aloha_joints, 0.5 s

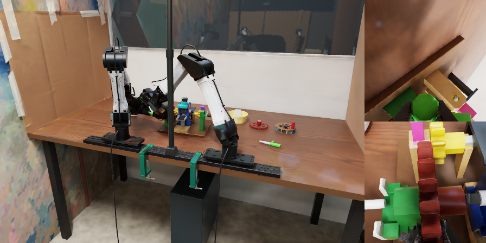R joints 72 118 71 -16 51 58, 259 128 84, 82 3 -56, 3 -100 -2, 11. L joints 25 79 27 -10 44 -68, 284 256 78, 60 -48 -64, 74 5 67, 17. Camera -982 -405 575, 88 32 -36, 34 -94 0
[0.442, 1.379, 0.468, -0.174, 0.774, -1.179, 0.18, 1.260, 2.055, 1.238, -0.283, 0.888, 1.007, 0.12]

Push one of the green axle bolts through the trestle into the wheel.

[0.442, 1.379, 0.468, -0.174, 0.774, -1.179, 0.00, 1.261, 2.054, 1.239, -0.288, 0.897, 1.011, 0.00]
